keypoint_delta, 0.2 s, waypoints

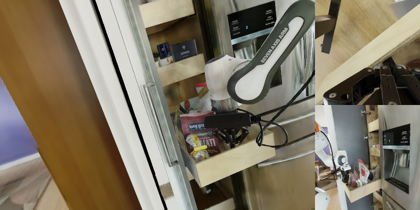R 173 433 607, 1 100 0, -90 1 44, 0. Camera 447, -9 29 95, 96 28 0

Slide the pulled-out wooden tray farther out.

R505498486493500502502500498
